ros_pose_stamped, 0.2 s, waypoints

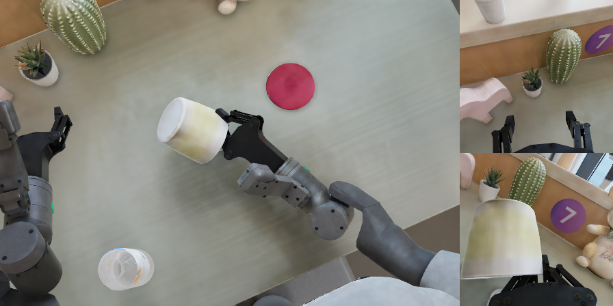R 402 -38 76, 91 41 -2, 36 -78 51, 6. L 473 226 203, 82 -13 -56, -16 -99 0, 72. Camera 173 40 1038, 16 -7 -98, -40 -92 0
right_pose: {position: {x: 0.4017, y: -0.0379, z: 0.0759}, orientation: {x: 0.636, y: 0.328, z: 0.697, w: 0.039}}
right_gripper: {position: 0.0056}
left_pose: {position: {x: 0.4729, y: 0.2261, z: 0.2030}, orientation: {x: 0.881, y: -0.070, z: 0.467, w: 0.036}}
left_gripper: {position: 0.0724}

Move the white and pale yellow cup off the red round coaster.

right_pose: {position: {x: 0.4068, y: -0.0351, z: 0.0954}, orientation: {x: 0.617, y: 0.368, z: 0.694, w: 0.053}}
right_gripper: {position: 0.0000}
